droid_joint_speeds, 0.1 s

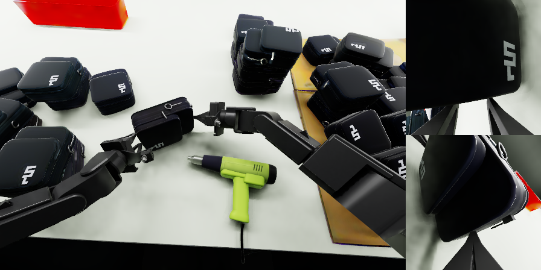R joints -30 17 50 -74 21 31 -20, 560 52 65, 27 92 -29, 77 -2 64, 0. L joints 11 -54 -63 106 -18 16 -32, 477 231 57, 86 -21 -46, -51 -26 -82, 35. Torso joints 74. Base. Camera 218 26 546, 50 0 -87, 1 -100 0

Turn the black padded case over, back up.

[-0.29, -0.01, -0.18, 0.00, -0.85, 1.16, 0.99, 1.00, 0.58, -0.24, 0.18, 0.22, 2.09, -1.21, 0.18, 0.64, 0.000, 0.000, 0.000, 0.00]
